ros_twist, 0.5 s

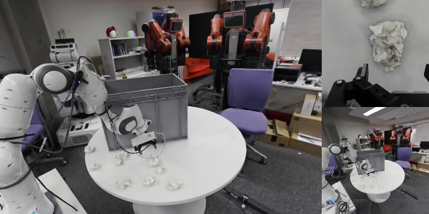R 599 -84 67, 17 -12 -98, -81 54 -21, 88. Camera 63 -768 745, 64 65 -40, 69 -72 -7

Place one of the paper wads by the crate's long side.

twist: {linear: {x: 0.008, y: -0.006, z: -0.041}, angular: {x: 0.01, y: 0.00, z: 0.00}}
gripper: {position: 0.088}
